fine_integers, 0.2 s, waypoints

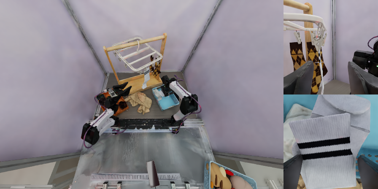R 299 -221 137, 23 -21 -95, -93 -35 -15, 72. L 220 128 404, 47 -60 65, -79 -61 0, 43. Camera -188 4 950, 50 2 -86, -1 -100 -3
29897,-22087,13699,25001,-17702,4831,7180,21984,12841,40419,9549,-4653,20625,4326

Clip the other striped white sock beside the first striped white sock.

29160,-22466,16388,26903,-14229,6234,6712,21998,12831,40416,9560,-4660,20622,4366
